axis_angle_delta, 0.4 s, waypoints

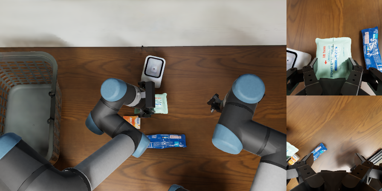R 328 -260 349, 0 -2 -100, -67 -74 2, 85. L 446 -27 151, 11 -46 -88, -99 -1 -13, 60. Camera 44 9 1412, 32 0 -95, -1 -100 0

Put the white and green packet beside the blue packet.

right position: 0.0 0.0 0.0
left position: -0.5 -6.5 -9.5; rotation: -0.14 -0.01 0.99 2.9; gripper: 4.7
